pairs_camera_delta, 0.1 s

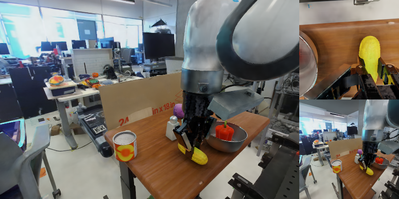R 115 137 388, 0 95 32, -81 19 -55, 24. Camera 293, -1 -94 -34

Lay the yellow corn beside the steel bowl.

position x=-1 y=+8 z=+4 rotation rx=+1.4 ry=+1.0 rz=-0.2 grip=-24
